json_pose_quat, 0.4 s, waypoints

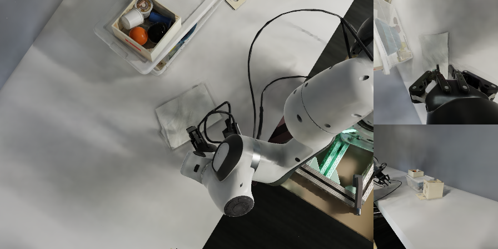R 343 -398 24, -30 -53 -79, 38 69 -61, 37. Camera 450 -354 1221, -10 -6 -99, -54 84 0
{"arm": {"position": [0.343, -0.398, 0.024], "rotation": [0.082, -0.237, -0.917, 0.312], "gripper": 0.037}}

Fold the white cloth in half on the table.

{"arm": {"position": [0.343, -0.397, 0.021], "gripper": 0.023}}
